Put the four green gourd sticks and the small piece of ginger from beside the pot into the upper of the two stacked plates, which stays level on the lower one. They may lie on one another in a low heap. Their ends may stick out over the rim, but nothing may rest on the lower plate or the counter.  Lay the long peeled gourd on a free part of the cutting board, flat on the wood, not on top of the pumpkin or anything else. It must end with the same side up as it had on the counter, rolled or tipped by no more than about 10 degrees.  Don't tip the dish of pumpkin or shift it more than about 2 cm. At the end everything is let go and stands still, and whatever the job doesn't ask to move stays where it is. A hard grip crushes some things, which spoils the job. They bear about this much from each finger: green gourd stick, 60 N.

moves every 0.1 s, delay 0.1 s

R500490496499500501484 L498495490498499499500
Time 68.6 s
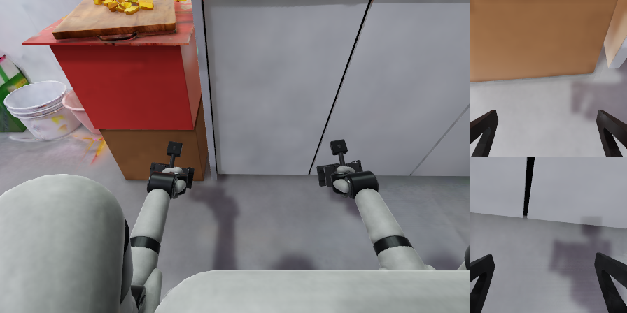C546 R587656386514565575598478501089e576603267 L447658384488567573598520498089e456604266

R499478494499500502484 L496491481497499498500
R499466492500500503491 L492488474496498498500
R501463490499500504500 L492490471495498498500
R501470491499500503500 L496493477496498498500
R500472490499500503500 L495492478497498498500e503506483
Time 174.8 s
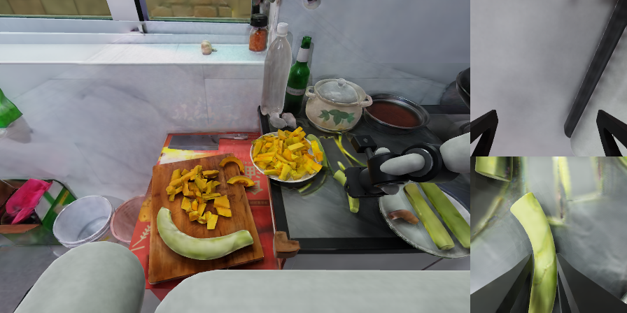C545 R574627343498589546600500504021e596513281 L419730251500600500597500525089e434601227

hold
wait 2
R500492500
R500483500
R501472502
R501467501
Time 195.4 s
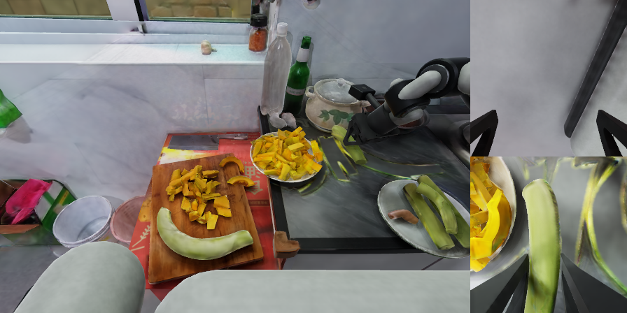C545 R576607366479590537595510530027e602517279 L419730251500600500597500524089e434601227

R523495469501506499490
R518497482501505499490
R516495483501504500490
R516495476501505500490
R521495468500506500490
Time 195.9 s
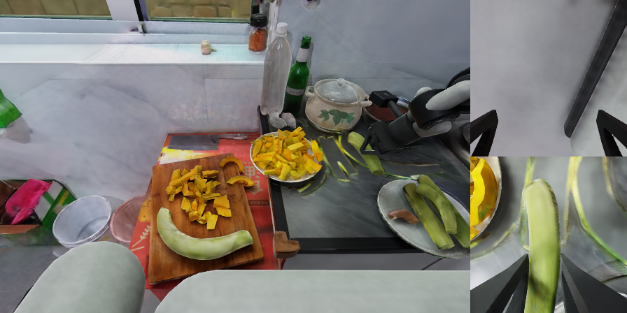C545 R583606353481590539597510523027e606513269 L419730251500600500597500525089e434601227

R518497481501505499490
R516495483502504500490
R515495477501504500490
R521496468500506500490
R516496481501504499490
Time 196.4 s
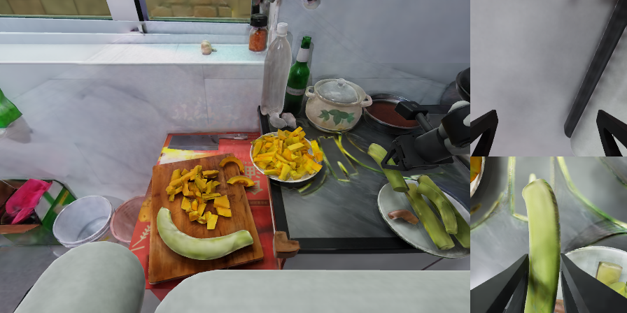C545 R592605340484591539598511515027e609510256 L419730251500600500597500525089e434601227

R515496482501504499490
R516497476501504499490
R520497471501505499490
R516498481501504499490
R508504490501503500490
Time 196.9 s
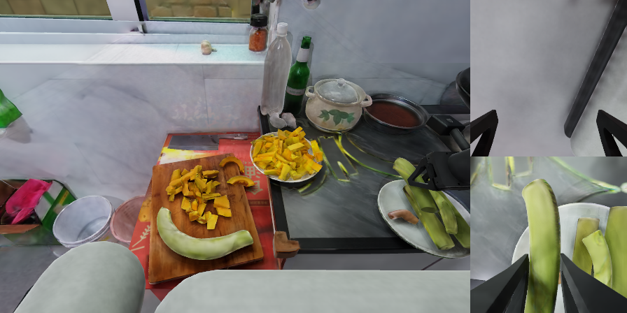C545 R600604328489591541599509508027e610509245 L419730251500600500597500525089e434601227

R504512493
R504516490
R504514491500501500490
R504510494
R502506496
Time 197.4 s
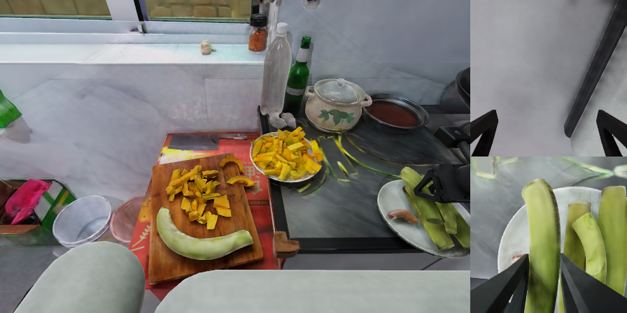C545 R602609326490590542599508506027e610509243 L419730251500600500597500525089e434601227

R501507497
R500507499
R499509498
R499510499
R498509500
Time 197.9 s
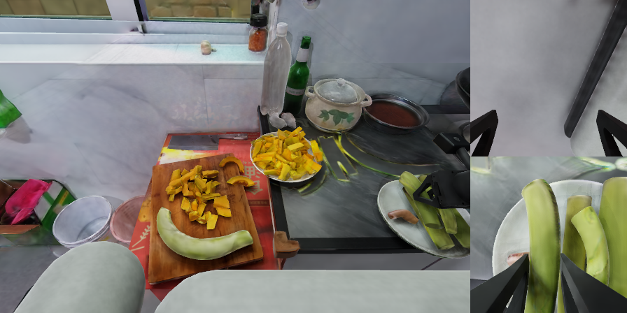C545 R601612325489590542599509506027e611510243 L419730251500600500597500525089e434601227

R499505500
R501503499
R502501500
R501501500
R501501500
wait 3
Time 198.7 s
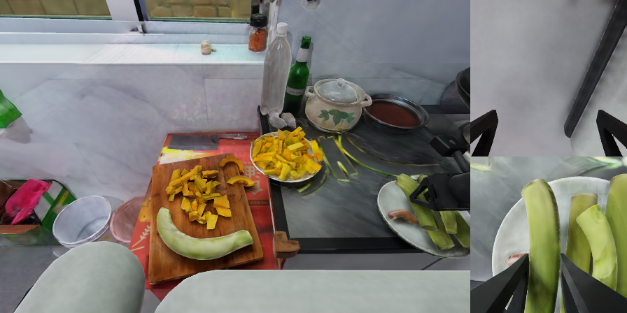C545 R601613325489590542599509506027e611510245 L419730251500600500597500525089e434601227

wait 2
R499506500
R498511500500501501490
R498513499
R498513498
R499507500
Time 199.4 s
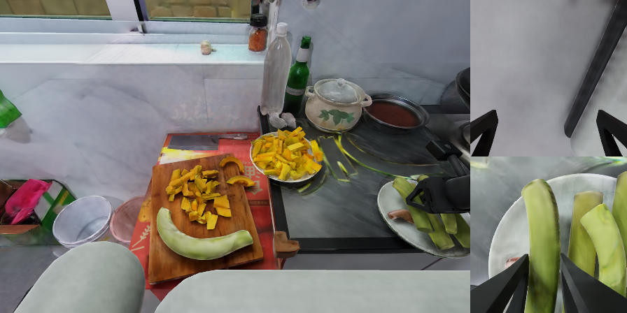C545 R600617325488590542599510506027e611511247 L419730251500600500597500525089e434601227

R499504500
R500502499499501500514
R500502498499501500511
R500502498499501500508
R500502499
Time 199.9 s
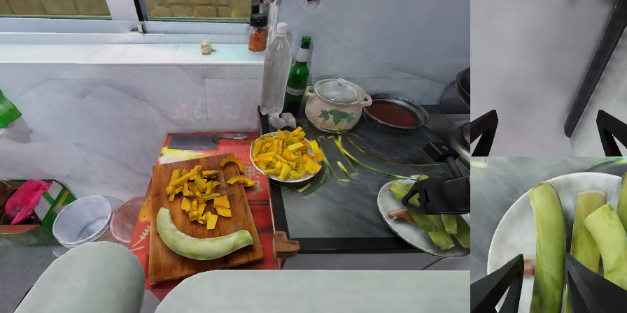C545 R600618325488590542599510506036e611512248 L419730251500600500597500525089e434601227

hold
hold
R500491500
R500481500
R501471498
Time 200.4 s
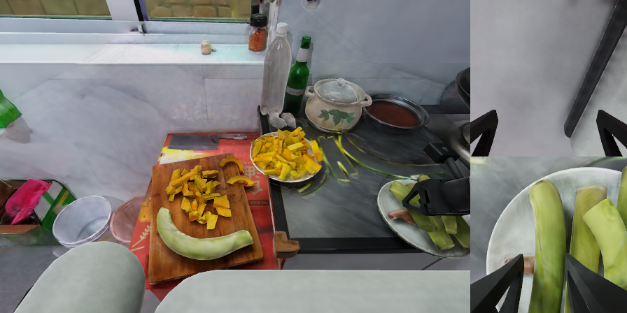C545 R601616324489591540599510505036e611511245 L419730251500600500597500525089e434601227

R500465497
R500459492
R501454489
R501461491
R501471495
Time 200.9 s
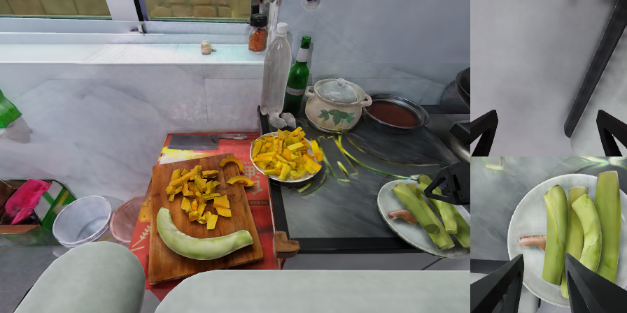C545 R602598320490591541600509504036e609508233 L419730251500600500597500525089e434601227

R498487497
R497494500
R497497501
R497498500
R497498501
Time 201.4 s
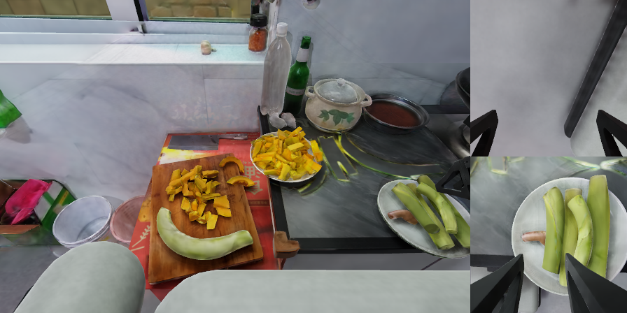C545 R602595319490591541600509504036e608507229 L419730251500600500597500525089e434601227

R499498501
hold
hold
hold
hold
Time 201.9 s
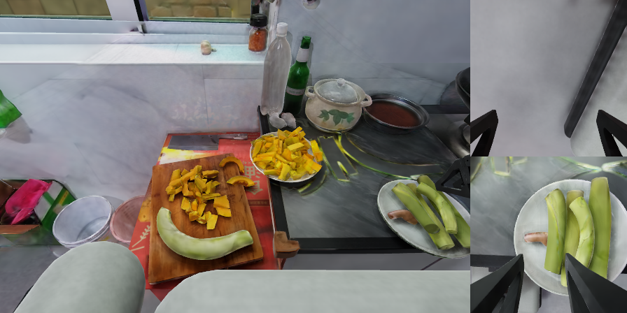C545 R601595319490590542599509505036e608507228 L419730251500600500597500525089e434601227

hold
hold
hold
hold
hold
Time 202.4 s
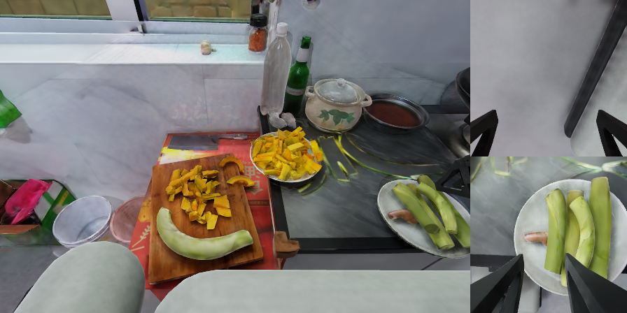C545 R601595319490590542599509505036e608507228 L419730251500600500597500525089e434601227

hold
hold
hold
hold
hold
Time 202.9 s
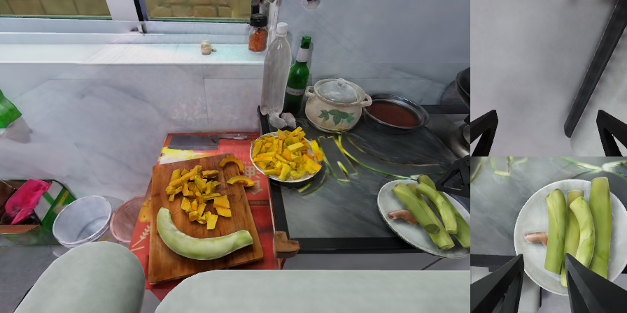C545 R601595319490590542599509505036e608507228 L419730251500600500597500525089e434601227

done
